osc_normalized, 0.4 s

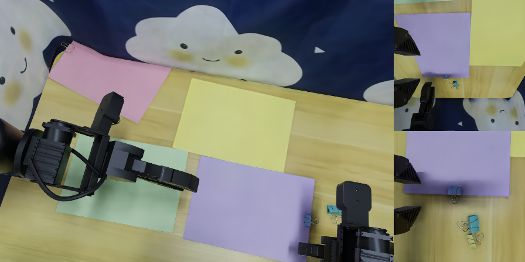R 169 -239 56, -3 0 -100, 2 -100 0, 38. L 244 68 194, -2 -77 -63, -2 -63 77, 38. Camera 174 33 793, 29 6 -96, 19 -98 0

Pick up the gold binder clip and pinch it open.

[0.141, -0.209, 0.152, -0.002, -0.009, 0.236, 0.28, 0.000, 0.000, 0.000, 0.000, 0.000, 0.000, 0.27]
